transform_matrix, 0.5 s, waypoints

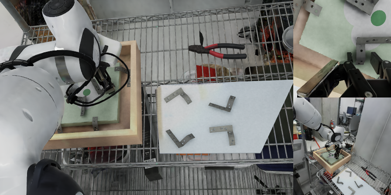R 743 73 61, 0 -1 -100, 84 54 -1, 38. Camera 295 -207 866, 44 17 -88, 6 -98 -16
matrix: -0.543 0.840 -0.001 0.743 0.840 0.543 -0.012 0.073 -0.010 -0.007 -1.000 0.061; gripper: 0.038

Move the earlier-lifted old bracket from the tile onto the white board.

matrix: -0.544 0.839 -0.001 0.743 0.839 0.544 -0.011 0.072 -0.008 -0.007 -1.000 0.081; gripper: 0.000
